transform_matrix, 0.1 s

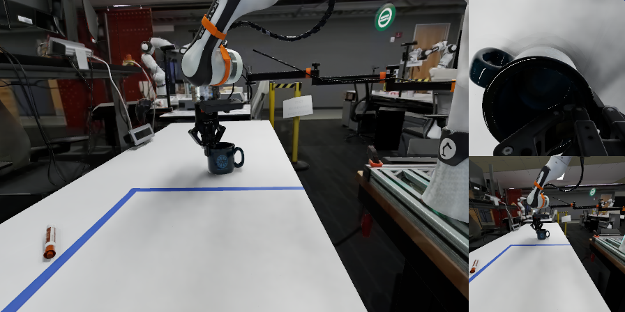R 550 -353 78, 1 1 -100, 75 66 1, 13. Camera 368 443 311, 11 -95 -29, -99 -11 -4
matrix: -0.659 0.752 0.009 0.550 0.752 0.659 0.009 -0.353 0.001 0.013 -1.000 0.078; gripper: 0.013

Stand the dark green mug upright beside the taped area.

matrix: -0.659 0.752 0.004 0.550 0.752 0.659 0.001 -0.358 -0.002 0.004 -1.000 0.074; gripper: 0.000
